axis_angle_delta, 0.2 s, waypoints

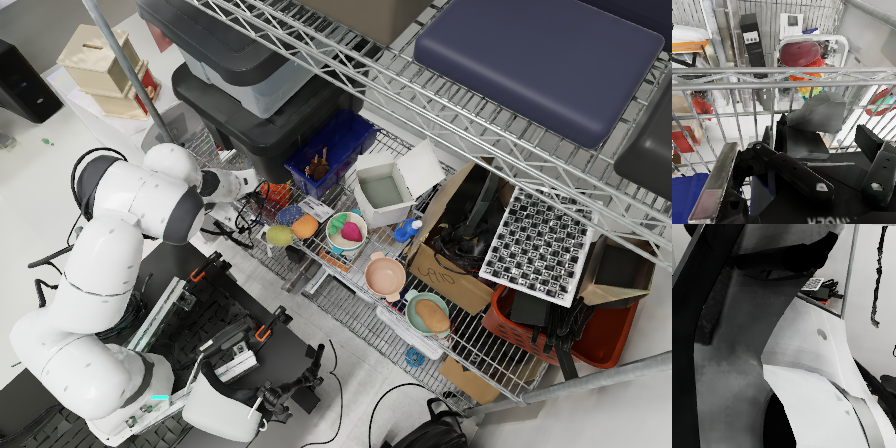R 580 258 28, 42 23 -88, -19 97 16, 88. Camera 238 -465 1251, 32 31 -89, 67 -74 -2

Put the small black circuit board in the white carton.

position: -0.9 -1.7 2.9; rotation: 0.21 -0.03 0.98 15.2
